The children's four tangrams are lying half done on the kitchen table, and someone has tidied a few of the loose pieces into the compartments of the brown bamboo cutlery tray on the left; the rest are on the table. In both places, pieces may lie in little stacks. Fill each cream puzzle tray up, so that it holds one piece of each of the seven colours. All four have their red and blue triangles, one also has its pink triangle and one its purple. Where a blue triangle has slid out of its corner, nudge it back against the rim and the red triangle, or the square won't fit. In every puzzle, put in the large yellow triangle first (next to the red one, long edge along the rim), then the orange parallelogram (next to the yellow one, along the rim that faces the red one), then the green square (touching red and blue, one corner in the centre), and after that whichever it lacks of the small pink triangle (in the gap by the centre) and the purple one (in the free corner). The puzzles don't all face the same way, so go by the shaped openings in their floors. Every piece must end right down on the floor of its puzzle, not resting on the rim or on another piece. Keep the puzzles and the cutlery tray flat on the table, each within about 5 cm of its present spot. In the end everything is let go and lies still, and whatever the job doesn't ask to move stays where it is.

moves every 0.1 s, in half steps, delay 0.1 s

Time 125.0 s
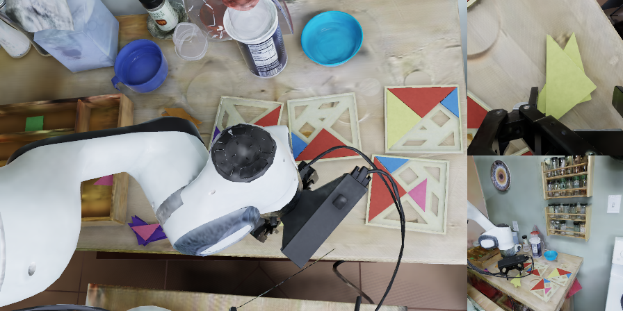C568 R476709289502600500431502427077e413561236

R494522506e530496528
R495520509
R496518512
R495516513
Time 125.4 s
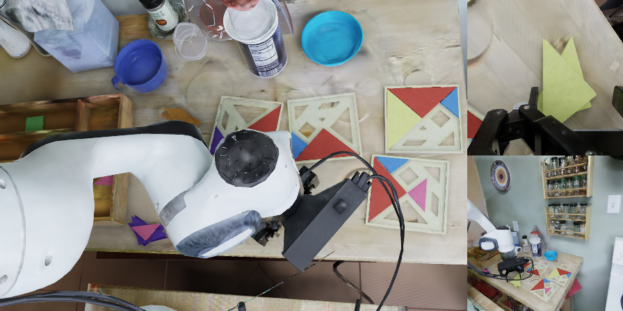C568 R476712288502600499431501428077e416560239

R494514515
R494510515503502506500
R494508515503502506500
R494504515e512500511
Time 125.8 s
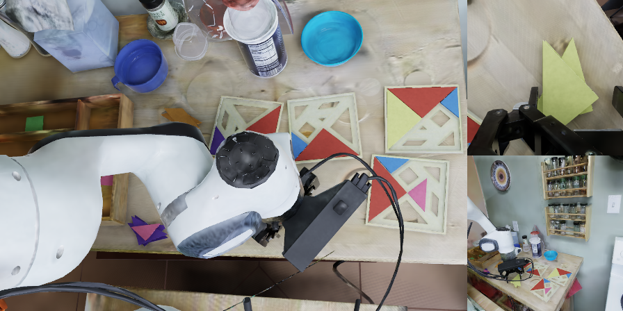C568 R476713288502600499431501428077e419560241

R495504513e508500511
R495502513
R496502512
R497502510
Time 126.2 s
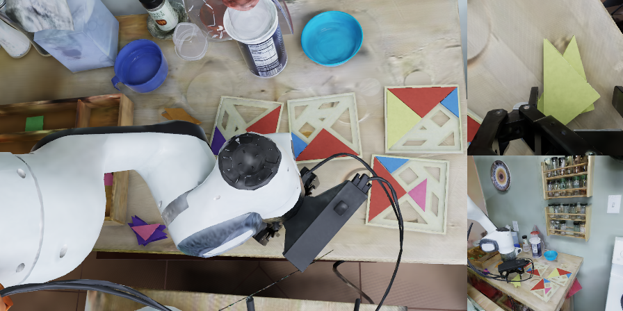C568 R476714289502600500431501428077e420560242

R496502507
R496502503
R496502500
R495502497
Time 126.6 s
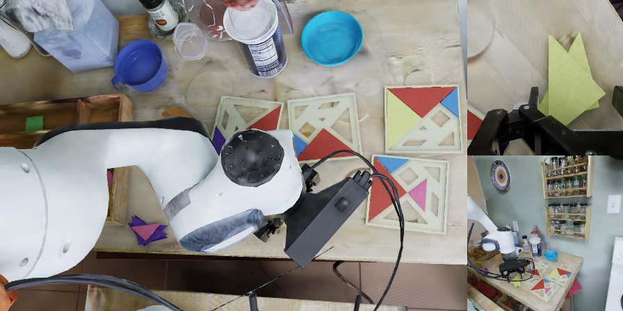C568 R476714290501600501430501428077e420560242

R496500498
hold
hold
hold
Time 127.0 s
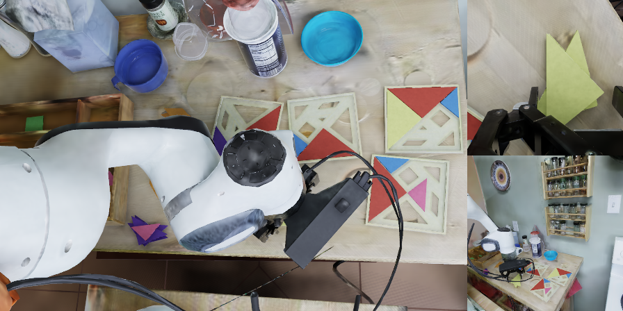C568 R476714290500600500430500428077e421560242

hold
R500500500499500497487
R500500500499500497487
R500500500499500497488
R501498498
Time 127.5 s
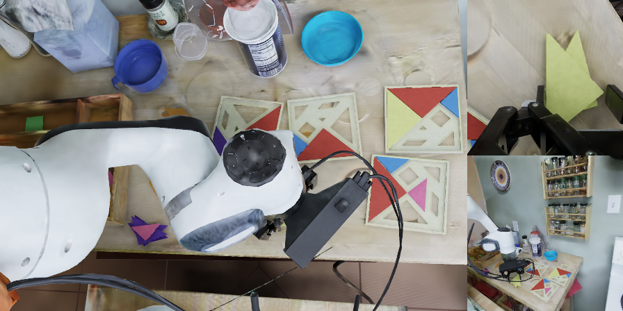C568 R476714290500600500430500428065e421560242

R501498498
hold
Re478510502
Re478510504
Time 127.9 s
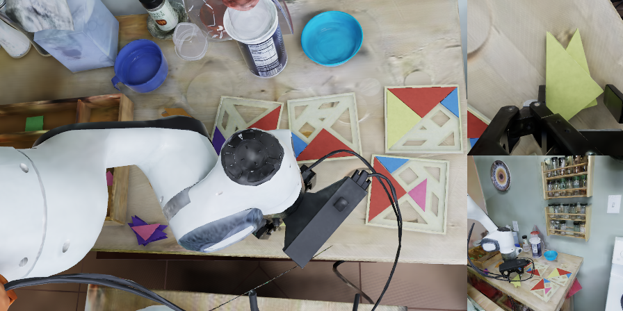C568 R476714290500600500431500428063e420560242

R502500496500502500495
R501500498500500500495
R500502500500498500490
R498502499499498502492e486508504
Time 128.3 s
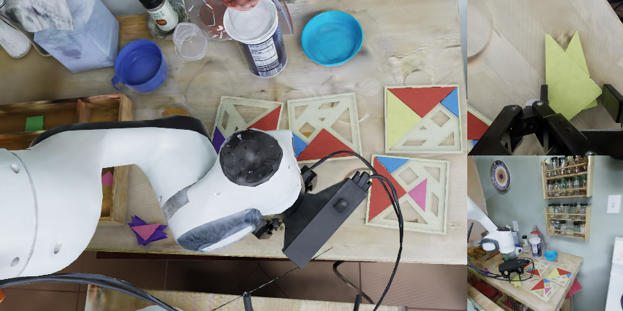C568 R476713290501600500430501429057e417561242

R496504498499498502495e487508507
R494506494
R496506495
R496504495
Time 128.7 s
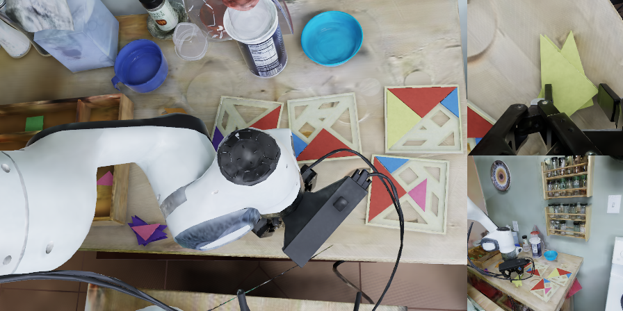C568 R476713290502600501430502428051e415562242

R496504495
R496504495
R496504495
R496504495
R496504495
R496504495
R496504495
R496504495
R496504495
R496504495
R496504495
R496504495500502504526
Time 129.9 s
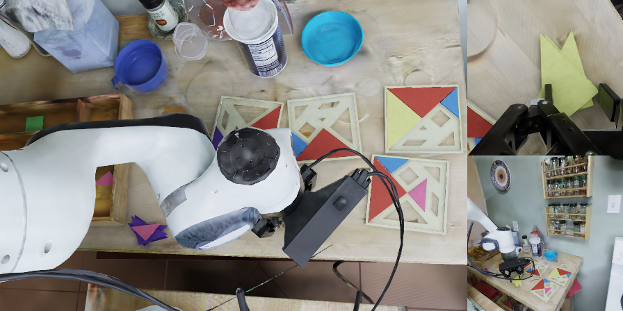C568 R476713290502600500431502428051e415562243

R496504495500502504526
R497504496500500504523
R503502499500500500515
R504500502502500501506
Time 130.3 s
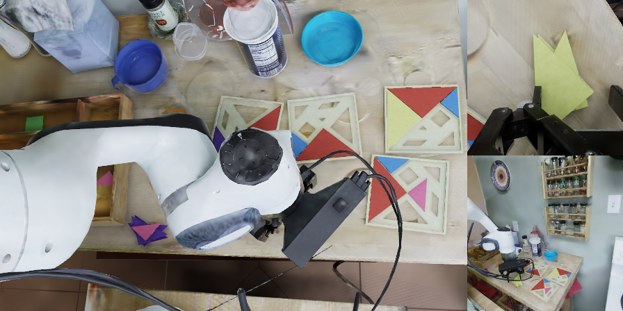C568 R475714290500600500430500428071e415562243

R503498504
R502498505
R502498505
R503498504
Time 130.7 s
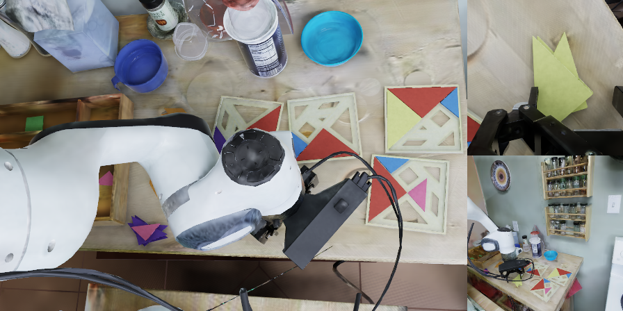C568 R475714289500600499431499428078e415562243

R504498505
R504496505
R504498505
R503498504
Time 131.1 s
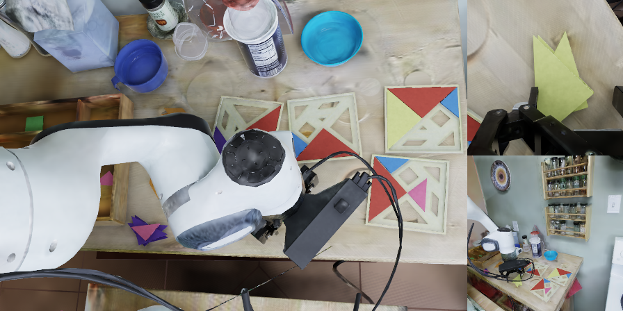C568 R476714290500600500431500428078e416562243

hold
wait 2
Re487506502
Re487506502
hold
